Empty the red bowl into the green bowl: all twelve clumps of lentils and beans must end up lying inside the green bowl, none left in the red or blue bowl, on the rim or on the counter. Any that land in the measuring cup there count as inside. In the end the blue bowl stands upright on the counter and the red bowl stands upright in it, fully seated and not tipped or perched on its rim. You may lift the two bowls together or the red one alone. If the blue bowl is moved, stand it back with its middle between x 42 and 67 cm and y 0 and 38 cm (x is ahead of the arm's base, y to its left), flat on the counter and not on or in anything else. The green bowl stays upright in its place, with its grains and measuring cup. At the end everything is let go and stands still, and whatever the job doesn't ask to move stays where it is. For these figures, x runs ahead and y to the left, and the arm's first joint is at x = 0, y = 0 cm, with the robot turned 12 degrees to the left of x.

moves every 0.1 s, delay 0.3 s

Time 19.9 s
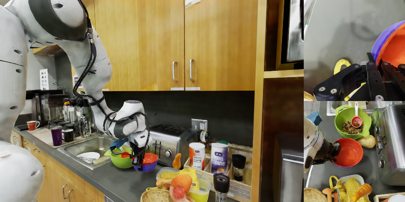C505 R485598427506597523526477594007e439456344

R513515512
R513512514
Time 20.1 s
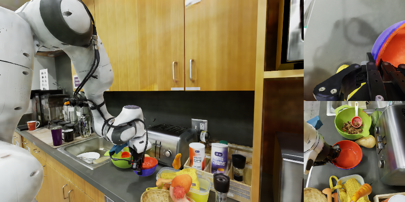C505 R485603427507597523526476594007e441457348

R512511515
R512510515
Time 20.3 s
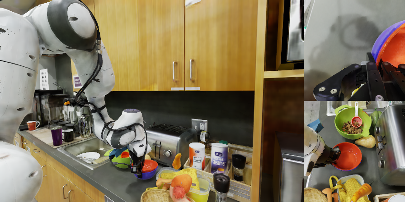C505 R485605427507597523526476594007e442458349

R512510515
R513510515
